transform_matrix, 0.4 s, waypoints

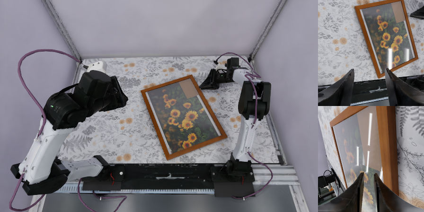R 471 -206 65, 28 78 -56, 8 -60 -80, 16. L 199 180 376, 74 -19 -64, 4 -95 32, 50. Camera -158 19 959, 49 2 -87, 1 -100 -2
right matrix: 0.957 0.082 0.278 0.471 -0.175 -0.601 0.780 -0.206 0.231 -0.795 -0.561 0.065; gripper: 0.016
left matrix: 0.672 0.036 0.740 0.199 0.262 -0.946 -0.191 0.180 0.693 0.322 -0.645 0.376; gripper: 0.050

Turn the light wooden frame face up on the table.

right matrix: 0.978 0.035 0.207 0.453 -0.153 -0.560 0.814 -0.198 0.144 -0.828 -0.542 0.038; gripper: 0.011
left matrix: 0.669 0.041 0.742 0.199 0.265 -0.946 -0.186 0.182 0.695 0.321 -0.644 0.376
